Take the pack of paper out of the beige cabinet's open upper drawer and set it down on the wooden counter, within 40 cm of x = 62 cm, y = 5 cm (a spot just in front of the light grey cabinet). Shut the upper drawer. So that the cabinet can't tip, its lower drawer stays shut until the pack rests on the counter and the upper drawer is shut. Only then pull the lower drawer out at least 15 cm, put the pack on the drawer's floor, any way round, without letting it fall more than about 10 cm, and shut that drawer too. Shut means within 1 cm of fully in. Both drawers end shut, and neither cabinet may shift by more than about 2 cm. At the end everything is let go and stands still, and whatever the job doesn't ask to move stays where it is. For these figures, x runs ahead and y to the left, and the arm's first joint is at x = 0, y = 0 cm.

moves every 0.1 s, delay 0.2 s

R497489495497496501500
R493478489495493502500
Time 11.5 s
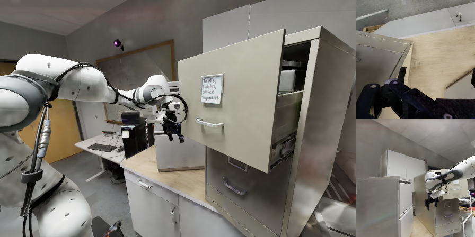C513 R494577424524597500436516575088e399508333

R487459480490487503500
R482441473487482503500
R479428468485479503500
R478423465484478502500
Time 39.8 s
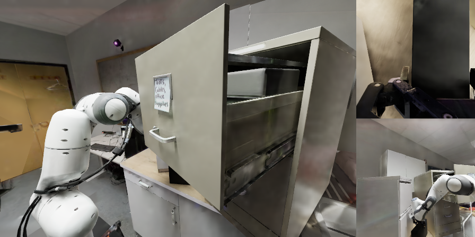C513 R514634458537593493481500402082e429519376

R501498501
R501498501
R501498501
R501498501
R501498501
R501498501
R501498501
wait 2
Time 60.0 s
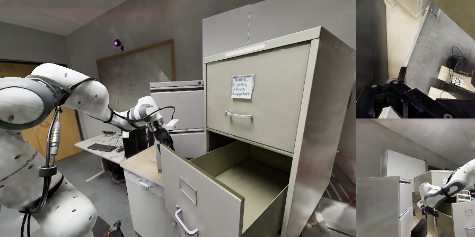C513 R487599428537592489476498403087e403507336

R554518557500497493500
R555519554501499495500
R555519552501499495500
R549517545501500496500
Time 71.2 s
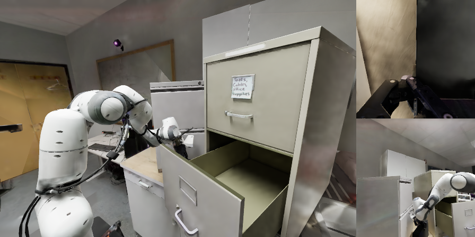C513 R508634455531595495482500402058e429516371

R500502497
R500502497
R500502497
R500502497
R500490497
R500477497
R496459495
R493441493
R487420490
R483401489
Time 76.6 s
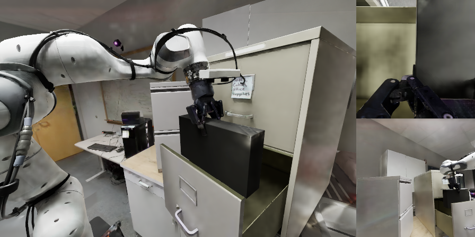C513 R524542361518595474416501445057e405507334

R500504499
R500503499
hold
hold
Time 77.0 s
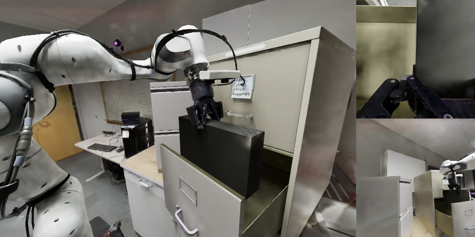C513 R524543361517595474416500445057e405507334

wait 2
R501509499
R501519499
R501528500
R501533500
R500533500
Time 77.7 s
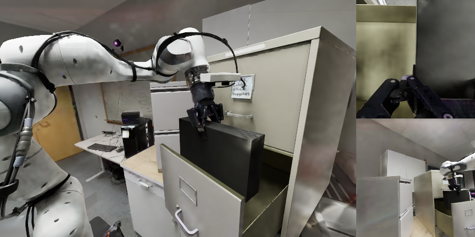C513 R524546361516595473417499445057e405507334

R498532500
R496534499
R495537499501502498490
R494545499501502498490
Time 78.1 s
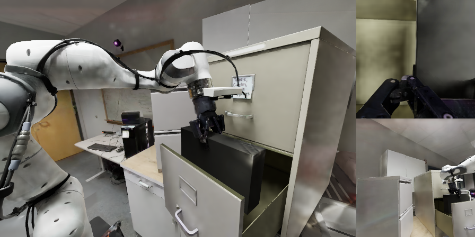C513 R526556361516595473417497444057e405507334

R493551498501502498490
R492556498502502498490
R492558497502502498490
R491558497502502498490
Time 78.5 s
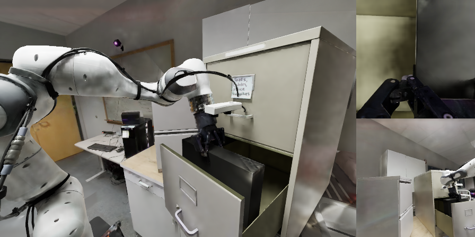C513 R527569361516595472417497444057e405507334

R491557497502502498490
R491550497502502498490
R492544497502503498490
R494532497501503498490
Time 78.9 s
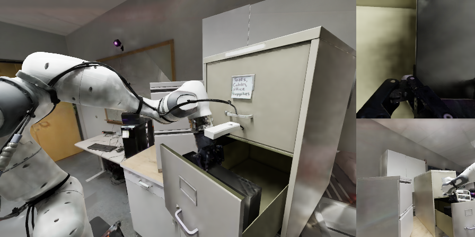C513 R526587361516595472418498443057e405507333

R495523497501503498490
R496517497501503498490
R496515497502503499490
R496510496502503499490
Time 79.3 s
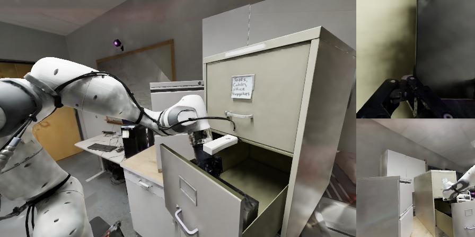C513 R525598362517595472418498443057e406507334

R495507496502504499490
R495507496502504499490
R495507496502504499490
R495507496502503499490
R495507496502503500490
R494507496501503500490
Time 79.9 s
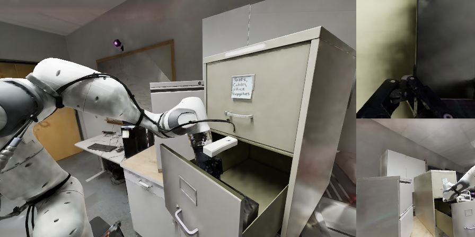C513 R526599362518594472418499443057e407507334

R493507496
R493507496
R493507496
R494507497
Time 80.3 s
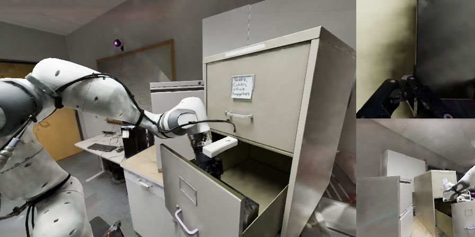C513 R526599362518594473417500444057e406507334

R494507497
R494507497
R495507498
R495507498
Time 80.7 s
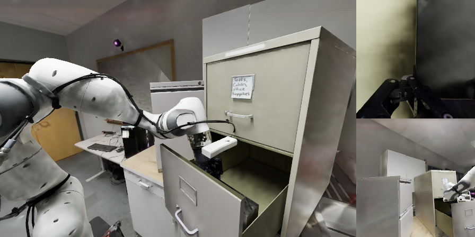C513 R526599361519595474417501444057e405507333

R495507498
R495507498
R495507498500501502514
R495507498500501502514
R495507498499501502514
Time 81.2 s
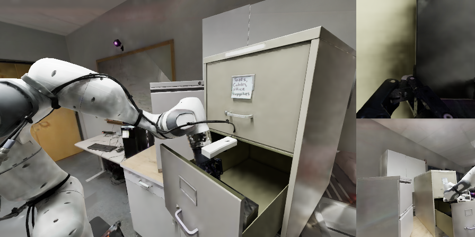C513 R525599361519595474417501445057e405507333

R496506499499499502508
R498503502
R498503502
R498503502
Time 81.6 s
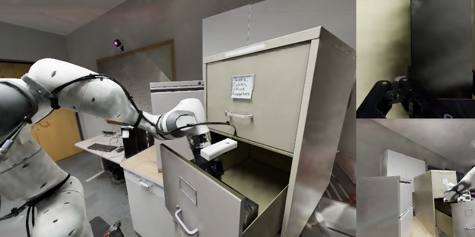C513 R525600360518595473415501447071e405507333

R498502502
R499502502
R499502502
R499502502
R501489504
R503476505
R503453505
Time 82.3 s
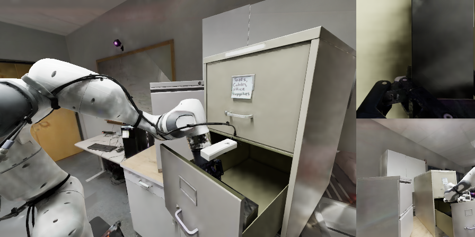C513 R525601360518595473416501446071e405507333

R504431506
R504414506
R503406507
R501406507
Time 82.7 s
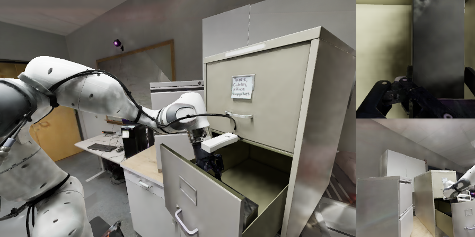C513 R525592360517594471416499446071e404507332

R500408509503499500500
R489420509506500500489
R477430509509500499489
R459443507514500498476
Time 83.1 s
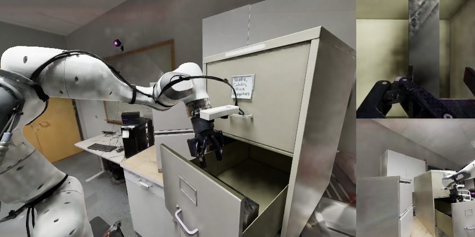C513 R524567358518594471416500446070e401508330

R444451504517500497484
R431462502519500495466
R422474501519501493476
R419496503518502492464
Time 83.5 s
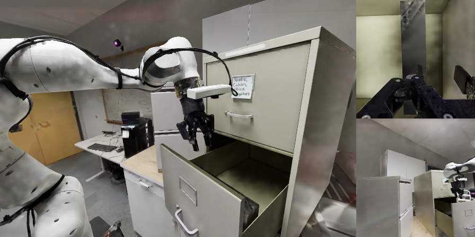C513 R514552358518596481414506449044e393510325

R420513505516502491475
R434530508515501492479
R449539510514500491489
R471540515513499491500
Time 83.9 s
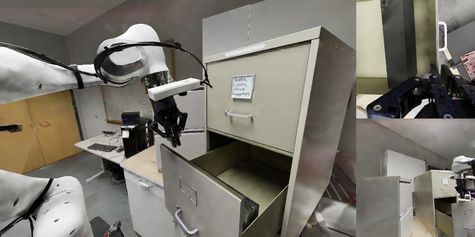C513 R492551357523597494414518452007e374520311

R486538518512498492500
R502524522509498494500
R515511524508499495500
R524500525506500497500
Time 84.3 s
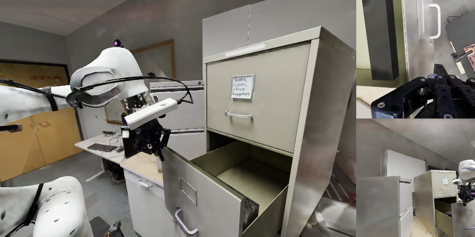C513 R482564359529596502416526453000e362532302

R529493525505500498500
R534491527505500498500
R537489529505500498500
R548486535508500491500
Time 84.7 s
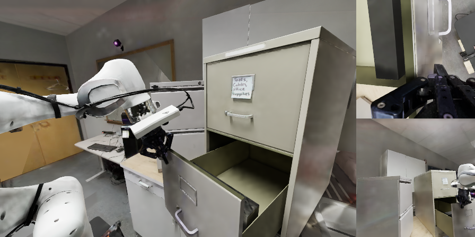C513 R486568364532595505417530453000e362532302

R561483545512499484500
R573483552515498478500
R578482555517498474500
R579481556517498473500
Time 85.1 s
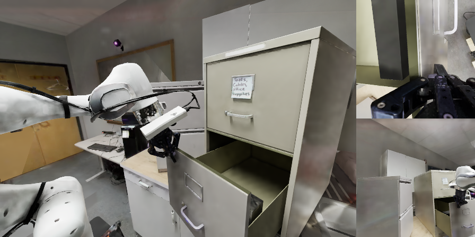C513 R493569369537593508419536454000e366527304

R577480554517499473500
R575479553517499474500
R574478552517499474500
R568478548513499480500
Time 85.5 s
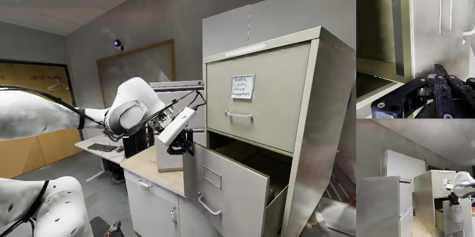C513 R513570382559578522432562461000e373521309

R563479544509499485500
R556479539506499491500
R552479536504500494500
R548479533503500496500
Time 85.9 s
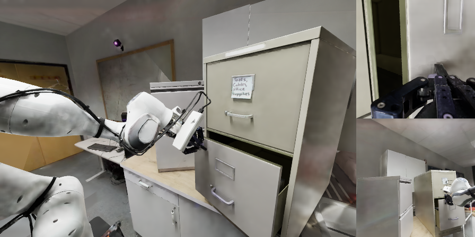C513 R525570390569567529442574466000e381515316

R545479531502500496500
R542479529502500496500
R540479527503500496500
R538479526503500496500
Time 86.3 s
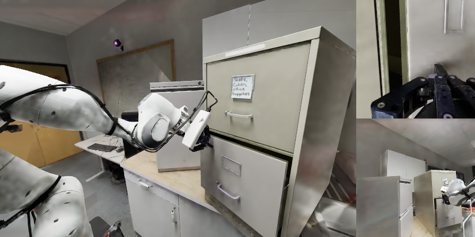C513 R533570395570566529443575466000e390511322

R536479525503500496500
R536479525503500496500
R535479524504500496500
R532479522504500497500
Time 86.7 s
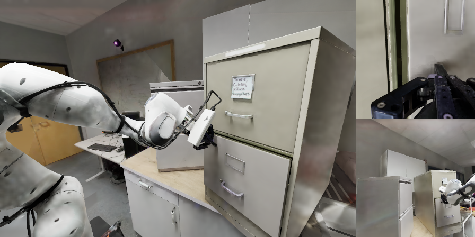C513 R537570398570566529443575466000e395509325

R528479520504500497500
R525479517504500497500
R522479516503500496500
R521479515503500496500
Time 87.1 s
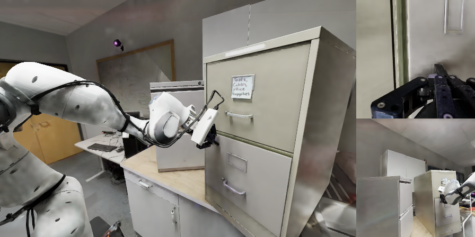C513 R541570401570566529443575466000e398509327

R521479514503500496500
R509478507503500496500
R497476499503500496500
R483473490503500496514
R469472481503500496507
R456469474503500497536
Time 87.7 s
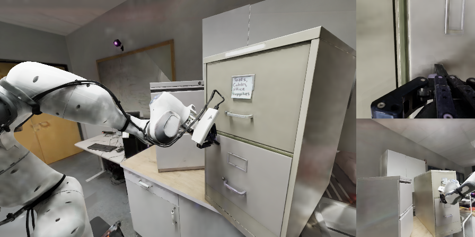C513 R540568400570565529444576467003e396509325

R446467470502500498527
R442463470501500499540
R440461470500500499540
R448464475500499498540
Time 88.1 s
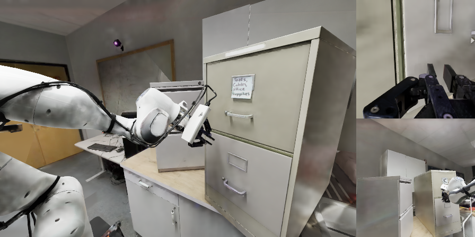C513 R530563394571564530444577469024e386513318

R456469480500499498540
R471479487500498498540
R484486494500498499532
R493490499500498500522
